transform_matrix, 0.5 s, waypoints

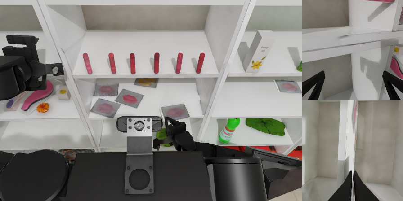R 341 -98 19, 91 38 -13, 12 6 99, 3. L 338 294 338, 93 -3 -36, -36 3 -93, 100. Camera -144 -15 715, 65 -2 -76, -2 -100 1
right matrix: -0.389 0.118 0.914 0.341 0.921 0.057 0.385 -0.098 -0.007 0.991 -0.131 0.019; gripper: 0.003
left matrix: -0.034 -0.357 0.934 0.338 -0.999 0.027 -0.026 0.294 -0.015 -0.934 -0.357 0.338; gripper: 0.100

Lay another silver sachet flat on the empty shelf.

right matrix: -0.395 0.097 0.914 0.340 0.919 0.050 0.391 -0.099 -0.008 0.994 -0.108 0.026; gripper: 0.000
left gripper: 0.099
